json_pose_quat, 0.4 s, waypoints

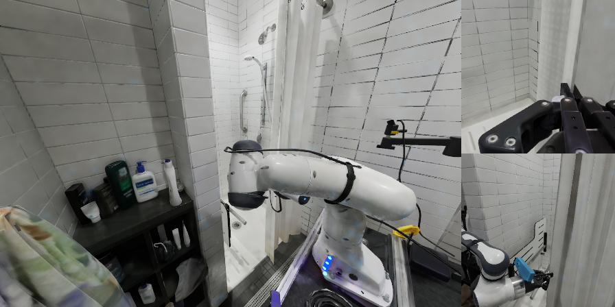R 415 -352 70, 75 -65 -14, -66 -76 0, 3. Camera -9 530 575, 67 -67 -33, -71 -70 -4
{"arm": {"position": [0.415, -0.352, 0.070], "rotation": [0.227, 0.708, -0.266, 0.613], "gripper": 0.003}}

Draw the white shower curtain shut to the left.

{"arm": {"position": [0.429, -0.260, 0.071], "rotation": [0.230, 0.707, -0.263, 0.615], "gripper": 0.000}}
